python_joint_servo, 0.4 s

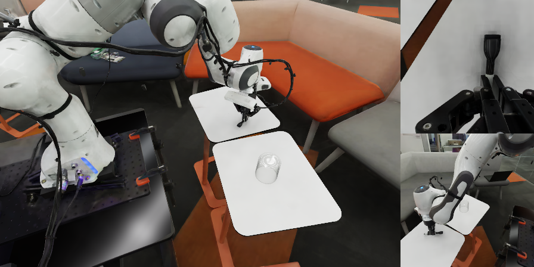R joints -7 64 19 -90 -34 148 -2, 643 132 15, 0 0 -100, -53 85 0, 10. Camera 218 -540 695, 20 68 -70, 94 -34 -7
arm.servo_j([-0.120, 1.116, 0.334, -1.568, -0.585, 2.590, -0.042])
arm.gripper.move(0.010)

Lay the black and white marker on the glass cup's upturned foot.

arm.servo_j([-0.275, 0.867, 0.405, -1.797, -0.560, 2.553, -0.109])
arm.gripper.move(0.000)
